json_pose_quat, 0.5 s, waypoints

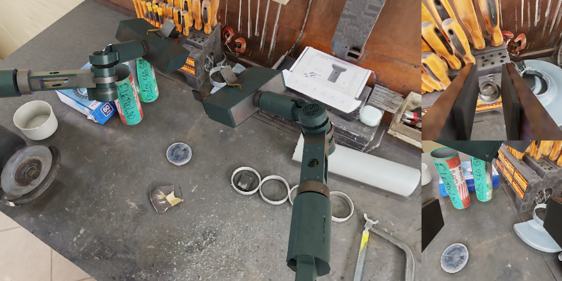R 675 32 228, 24 85 -47, 96 -27 0, 80. L 778 201 216, 89 2 -46, -8 -98 -20, 16. Camera 214 -255 813, 47 30 -83, 53 -84 0
{"right": {"position": [0.675, 0.032, 0.228], "rotation": [0.311, -0.683, -0.517, -0.412], "gripper": 0.080}, "left": {"position": [0.778, 0.201, 0.216], "rotation": [0.064, -0.851, 0.084, -0.514], "gripper": 0.016}}

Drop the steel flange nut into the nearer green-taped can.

{"right": {"rotation": [0.308, -0.684, -0.517, -0.411]}, "left": {"position": [0.653, 0.261, 0.226], "rotation": [-0.011, -0.899, 0.084, -0.430], "gripper": 0.001}}
